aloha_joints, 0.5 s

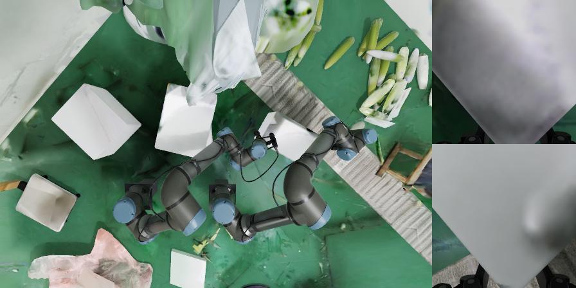R joints -141 -143 -67 -77 95 -162, 351 -854 200, -12 32 -94, 94 34 -1, 52. L joints -145 -141 -78 -38 87 15, 338 -480 204, 8 -23 -97, -94 -34 1, 52. Camera 452 -213 1565, -10 0 -99, 1 -100 0
[-2.522, -2.468, -1.362, -0.666, 1.524, 0.258, 0.59, -2.460, -2.493, -1.177, -1.353, 1.656, -2.824, 0.59]

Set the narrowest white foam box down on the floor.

[-2.536, -2.488, -1.361, -0.635, 1.530, 0.225, 0.48, -2.460, -2.515, -1.174, -1.342, 1.654, -2.842, 0.48]
